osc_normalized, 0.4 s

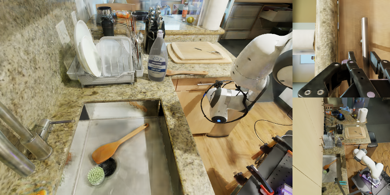R 618 -251 92, 58 -81 -4, -3 3 -100, 31. Camera 275 599 670, 59 -44 -68, -58 -82 3

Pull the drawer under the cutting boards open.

[-0.105, 0.063, -0.005, 0.001, 0.010, 0.000, 1.00]
